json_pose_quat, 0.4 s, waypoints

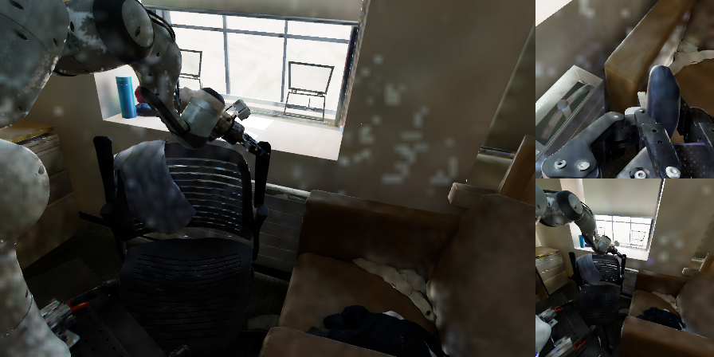R 797 185 383, 63 -52 -58, -62 -78 3, 25. Camera 17 -418 807, 71 53 -47, 62 -78 7
{"arm": {"position": [0.797, 0.185, 0.383], "rotation": [0.165, 0.840, -0.285, 0.430], "gripper": 0.025}}

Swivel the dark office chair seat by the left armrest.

{"arm": {"position": [0.769, 0.164, 0.381], "rotation": [0.067, 0.793, -0.386, 0.466], "gripper": 0.000}}
